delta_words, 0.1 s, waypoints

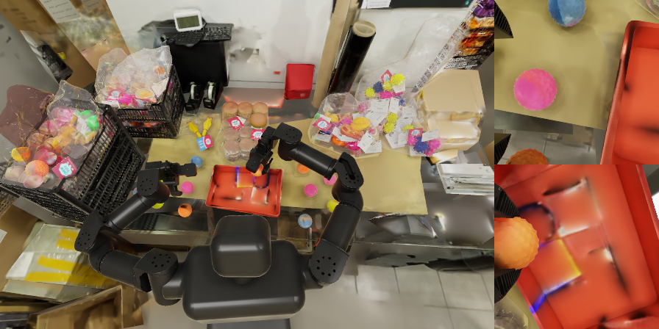R 36 1086 582, -13 99 -7, -87 -8 49, 47. L -317 1106 523, 11 98 18, 7 18 -98, 94. Camera 1198, -1 87 49, 100 1 0

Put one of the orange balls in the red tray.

R left 8 down 6 near 6 ccw 1 close 43 L up 1 tipright 1
